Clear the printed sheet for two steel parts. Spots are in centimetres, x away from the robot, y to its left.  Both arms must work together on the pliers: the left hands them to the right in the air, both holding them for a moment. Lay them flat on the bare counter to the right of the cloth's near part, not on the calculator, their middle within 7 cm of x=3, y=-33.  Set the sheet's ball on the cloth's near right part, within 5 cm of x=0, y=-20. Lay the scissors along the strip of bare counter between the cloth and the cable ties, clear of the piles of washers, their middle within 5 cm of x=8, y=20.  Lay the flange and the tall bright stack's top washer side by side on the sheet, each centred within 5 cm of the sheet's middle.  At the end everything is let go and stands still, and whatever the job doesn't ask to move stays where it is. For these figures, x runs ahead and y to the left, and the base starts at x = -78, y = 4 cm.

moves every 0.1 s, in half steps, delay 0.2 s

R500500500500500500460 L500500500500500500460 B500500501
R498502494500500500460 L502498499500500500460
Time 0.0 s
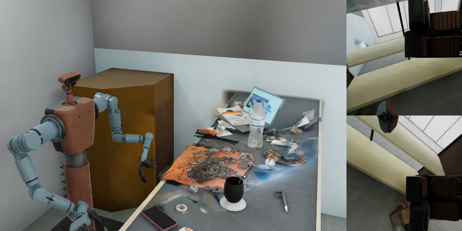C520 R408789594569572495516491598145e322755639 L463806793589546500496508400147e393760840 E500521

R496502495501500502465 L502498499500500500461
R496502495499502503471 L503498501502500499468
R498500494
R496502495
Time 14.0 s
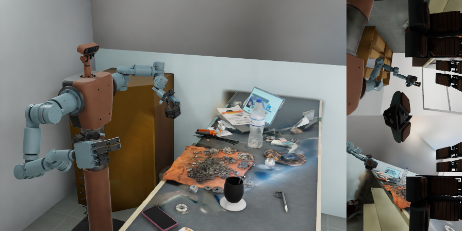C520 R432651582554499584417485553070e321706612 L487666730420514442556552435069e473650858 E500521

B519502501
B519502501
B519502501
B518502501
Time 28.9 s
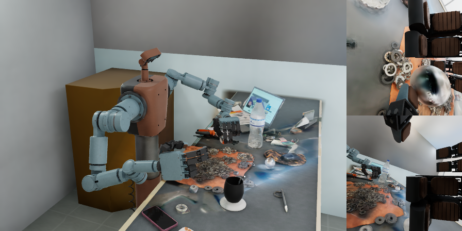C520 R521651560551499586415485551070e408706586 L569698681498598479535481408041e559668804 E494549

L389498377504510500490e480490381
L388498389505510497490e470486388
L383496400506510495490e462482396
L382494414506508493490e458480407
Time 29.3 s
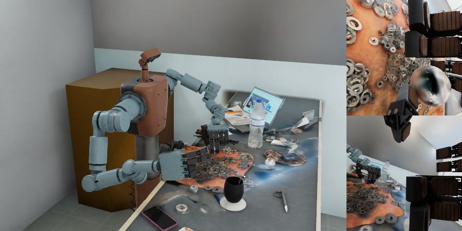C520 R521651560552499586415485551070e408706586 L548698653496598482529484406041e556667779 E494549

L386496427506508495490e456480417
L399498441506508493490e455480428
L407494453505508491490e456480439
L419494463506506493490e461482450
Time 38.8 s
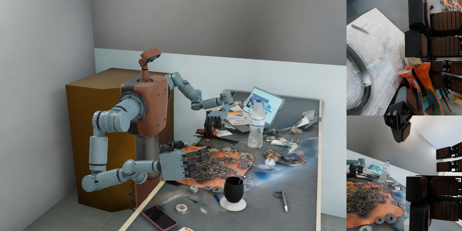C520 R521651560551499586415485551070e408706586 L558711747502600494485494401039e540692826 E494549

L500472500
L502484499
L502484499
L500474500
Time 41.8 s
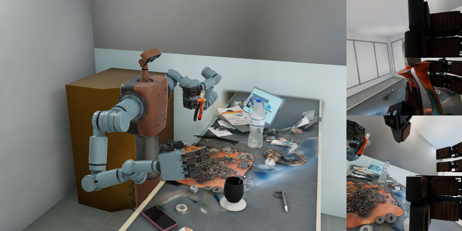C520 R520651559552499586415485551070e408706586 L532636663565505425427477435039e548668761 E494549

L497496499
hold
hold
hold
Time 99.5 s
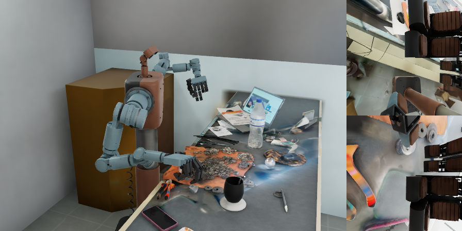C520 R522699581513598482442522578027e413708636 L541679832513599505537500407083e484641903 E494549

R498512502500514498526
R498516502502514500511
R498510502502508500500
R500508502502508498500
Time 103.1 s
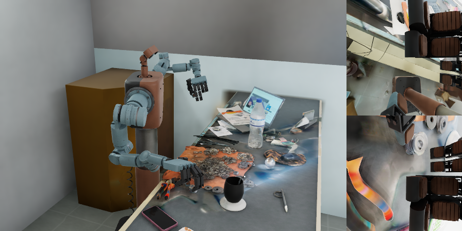C520 R521708581511597480457523588050e425711660 L541679832513599505537500407083e484641903 E494549

R500504498
R500504498
hold
hold
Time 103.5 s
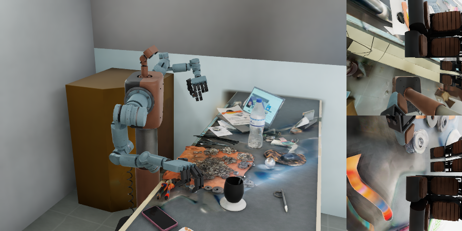C520 R521708580511597480457523587050e425711660 L541679832513599505537500407083e484641903 E494549

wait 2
R502502500
R502504502
R501504504
hold
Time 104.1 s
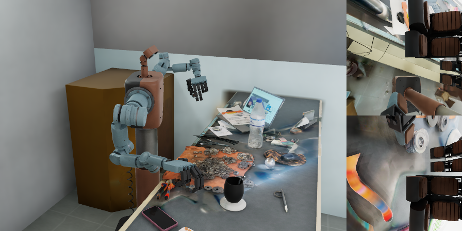C520 R521708580511597480457523587050e425711660 L541679832513599505537500407083e484641903 E494549

hold
hold
hold
R500500500500500500486
R500500500500500500486
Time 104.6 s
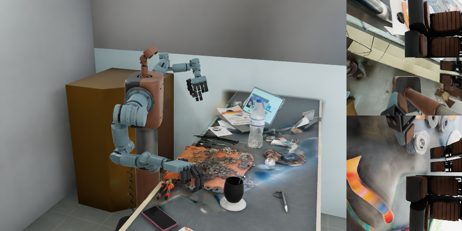C520 R521709581511597480457523587050e426711661 L541679832513599505537500407083e484641903 E494549

hold
hold
hold
hold
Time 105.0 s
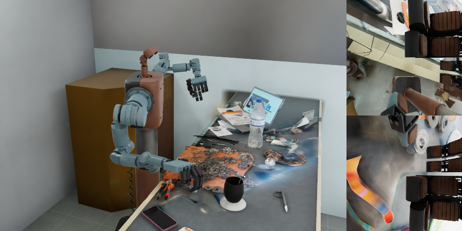C520 R521709581511597480457523587035e426711661 L541679832513599505537500407083e484641903 E494549

hold
R500500500500500500491
R500500500500500500491
hold
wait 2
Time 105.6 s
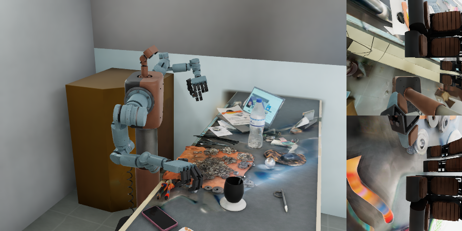C520 R521709581511597480457523588030e426711661 L541679832513599505537500407083e484641903 E494549

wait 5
R500498500
R500496500
R500496500
R500494500
R500494500
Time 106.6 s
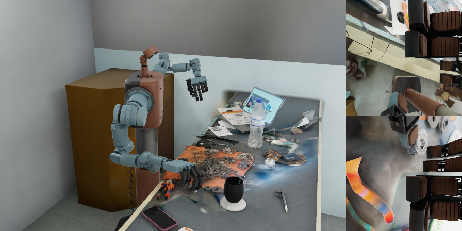C520 R521709581511598481457522588030e425711661 L541679832513599505537500407083e484641903 E494549

R500494500
R500496500
hold
hold
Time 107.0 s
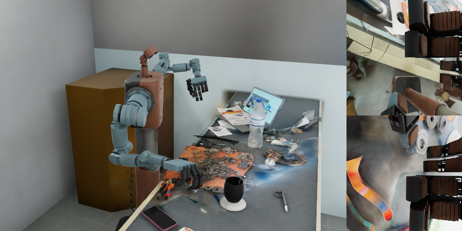C520 R521708581511598480457522588030e425711659 L541679832513599505537500407083e484641903 E494549

hold
R502502500
R502504500
R500506500
R500504500
R500504500
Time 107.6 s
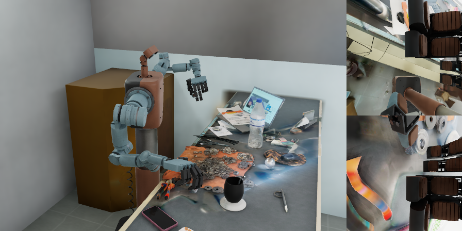C520 R521707581511597480457523587029e425711659 L541679832513599505537500407083e484641903 E494549

R500506500
R500506500
R500504500
R500502500500500500509
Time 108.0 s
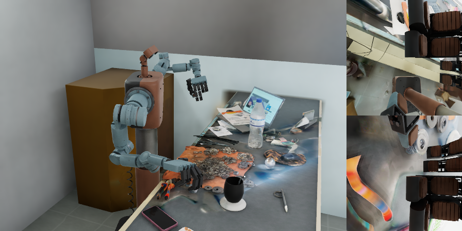C520 R521708581511597480457523587029e425711660 L541679832513599505537500407083e484641903 E494549

R502502500500500500509
hold
hold
hold
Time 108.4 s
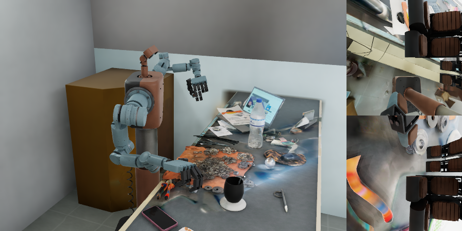C520 R521708581511597480457523587034e426711661 L541679832513599505537500407083e484641903 E494549

hold
R500500500500500500511
R500500500500500500511
R500502500500500500505
hold
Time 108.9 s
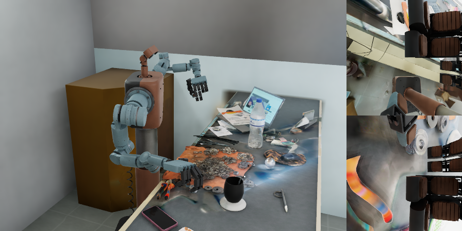C520 R521708581511597480457523587041e426711661 L541679832513599505537500407083e484641903 E494549

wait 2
R498500498
R496500499
R496500499
hold
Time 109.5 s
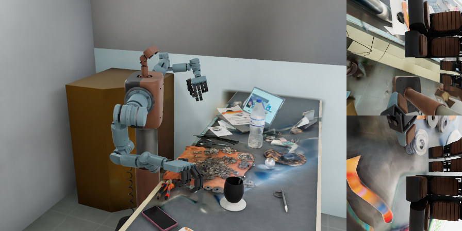C520 R521709581511597480457523587043e426711661 L541679832513599505537500407083e484641903 E494549

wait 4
R496498499
R493498497
R496498499
hold
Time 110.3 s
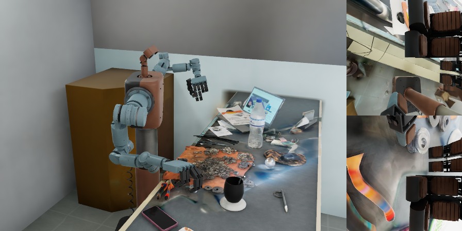C520 R520709580511597480457522588043e425711661 L541679832513599505537500407083e484641903 E494549

hold
hold
R500502500500500500491
R500502500500500500491
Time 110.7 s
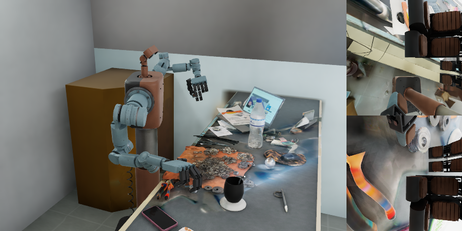C520 R520709580511597480457522588043e424711661 L541679832513599505537500407083e484641903 E494549

hold
hold
hold
hold
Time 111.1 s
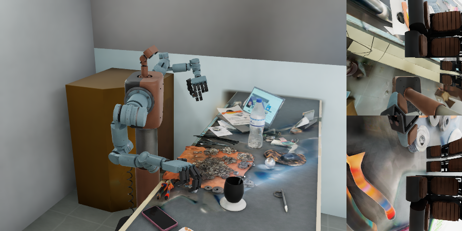C520 R520709580511597480457522588035e424711661 L541679832513599505537500407083e484641903 E494549

hold
R500500500500500500492
R500500500500500500492
hold
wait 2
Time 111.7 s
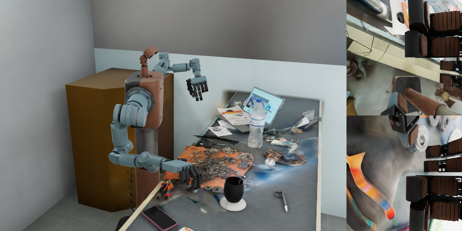C520 R520709580511597480457522588029e424711661 L541679832513599505537500407083e484641903 E494549

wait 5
R500498500
R500494500
R500494500
R500494500
R500494500
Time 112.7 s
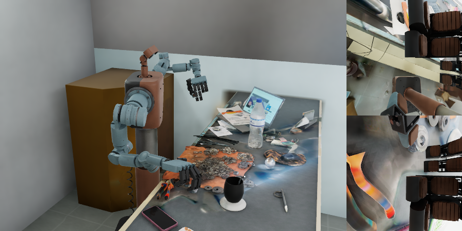C520 R520708580511597480457522588029e424711660 L541679832513599505537500407083e484641903 E494549

R500492500
R500496500
hold
hold
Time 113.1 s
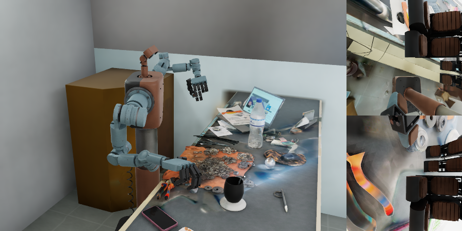C520 R520706580511597480457522588029e422711657 L541679832513599505537500407083e484641903 E494549

hold
R500488500
R500476500
R500472500
R503472504
R506474507
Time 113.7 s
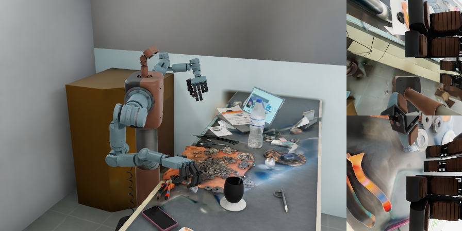C520 R520703580511598481458522588029e421711653 L541679832513599505537500407083e484641903 E494549

R506474509
R506474509
R509478512
R512480516
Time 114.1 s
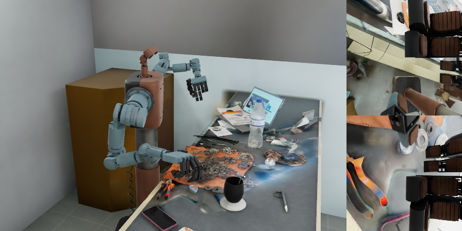C520 R520698582511598481457522588029e420711647 L541679832513599505537500407083e484641903 E494549

R514482518
R514482518
R511484514
R512486516e511504475
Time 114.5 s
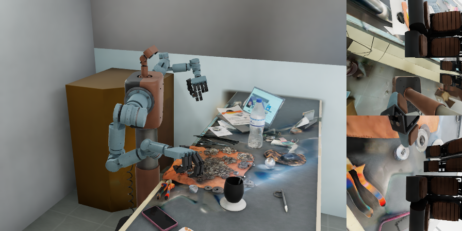C520 R523694585510598481457522588029e423712643 L541679832513599505537500407083e484641903 E494549

R514490519e512504477
R514490519
R514490518
R512490518
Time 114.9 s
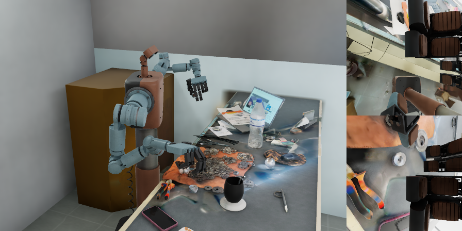C520 R525691589511598481457522588029e427713640 L541679832513599505537500407083e484641903 E494549

R512492516
R508494511e510502478
R506496511e507500474
R507496513
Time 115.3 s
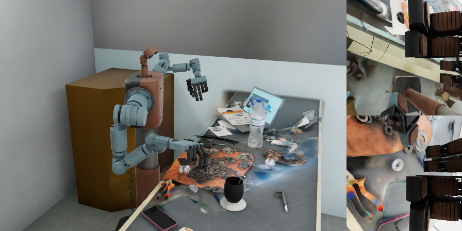C520 R528689592511598481457522588029e431714640 L541679832513599505537500407083e484641903 E494549

R509498512
R508498511
R506498509
R504498509e507500484
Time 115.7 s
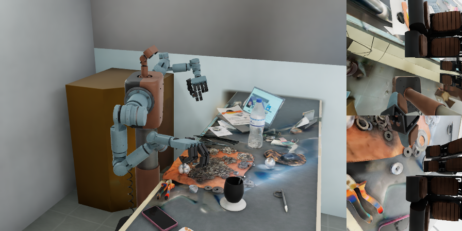C520 R529688594511597480457523587029e433715638 L541679832513599505537500407083e484641903 E494549

R504500507e506500482
R505498505
R506498507
R503500505
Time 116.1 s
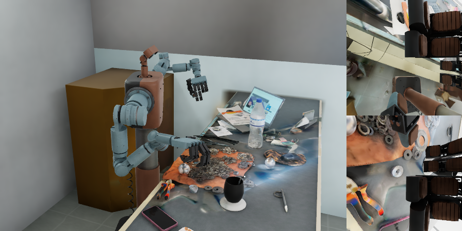C520 R530687596511597480457522588029e434715637 L541679832513599505537500407083e484641903 E494549

R503500505
R503500504e506500489
R503500504e505500485
R503498504
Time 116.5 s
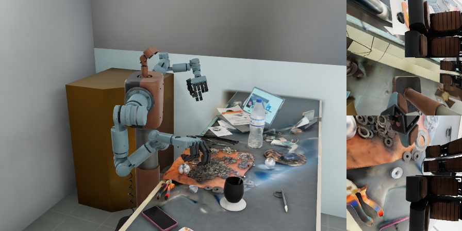C520 R531687597511597481457522588029e436715637 L541679832513599505537500407083e484641903 E494549

R503498504
R501500504
R501500504
R503500504
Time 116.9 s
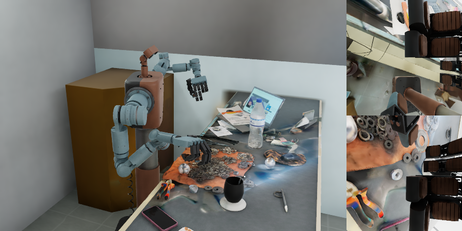C520 R532687598511597480457522588029e437715636 L541679832513599505537500407083e484641903 E494549

R503500504
R503500505
R503500504e506500489
R503500504e505500485
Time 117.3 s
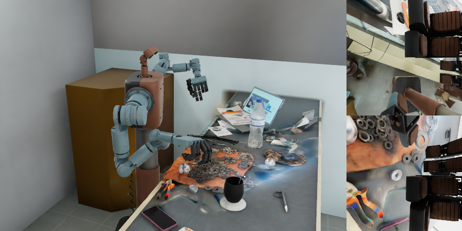C520 R532686599511597480457523587029e438715636 L541679832513599505537500407083e484641903 E494549

hold
hold
hold
hold
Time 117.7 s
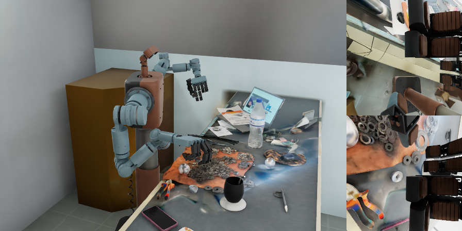C520 R533687600511598481457522588029e439715635 L541679832513599505537500407083e484641903 E494549

R511504514502498500500e507502503
R539512551508488498500e524504507
R577520604516474497500e544504515
R605524660524460497500e566502523
R616522709526452499500e582498528
R610512749526446499500e595490533
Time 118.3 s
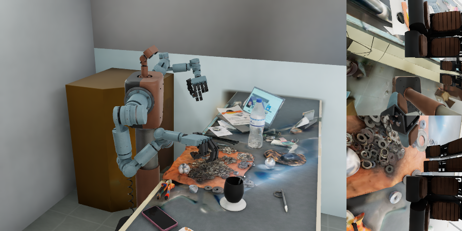C520 R548691621515599494442513580029e448715638 L542679832513599505537500407083e484641903 E494549

R594502781523440501500e604480539
R566498791515442505500e610468544
R535500791509444506500e610454548
R508506762499450506500e602444548
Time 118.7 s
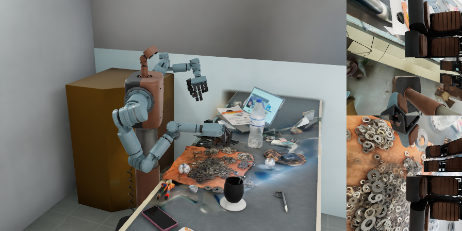C520 R566693673511598517416501554029e466712645 L541679832513599505537500407083e484641903 E494549

R495516730489458506500e597434551
R492524686484470503500e584426552
R498526637480482500500e572424550
R513524591477492497500e557424547
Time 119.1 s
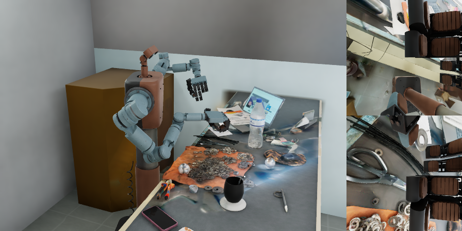C520 R568696728499598518403495522029e488699655 L541679832513599505537500407083e484641903 E494549

R526514558480498494500e544430544
R533504532484504491500e532438536
R534494515488508490500e521450530
R531488504490506490500e513464524
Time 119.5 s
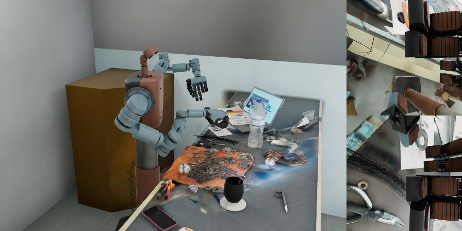C520 R571701746499600504401499517029e499685665 L541679832513599505537500407083e483641903 E494549

R518492500496504493500e506482511
R506496501e503494504
hold
hold
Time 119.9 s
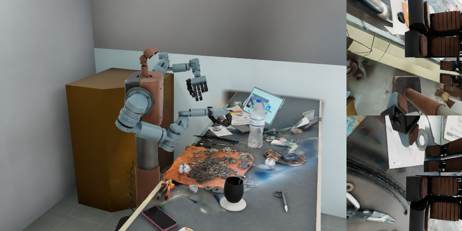C520 R577700748505600499402505521029e502677669 L541679832513599505537500407083e483641903 E494549

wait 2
R500514498
R500526498
R500528500
R500528500
